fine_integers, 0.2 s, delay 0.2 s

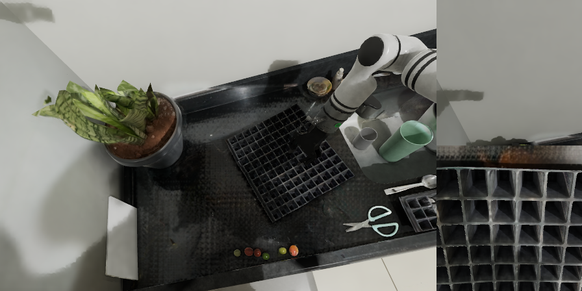R 376 -201 90, -11 39 -92, -96 -28 0, 40. L 525 222 603, 63 -7 -77, -14 -99 -3, 62. Camera 149 -38 718, 45 8 -89, -17 -97 -17
37621,-20081,9031,-22856,17077,4750,3991,52541,22189,60270,29327,-2252,10489,6200

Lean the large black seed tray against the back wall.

37498,-19491,8271,-22786,17124,4810,4488,52541,22189,60270,29327,-2252,10489,6200
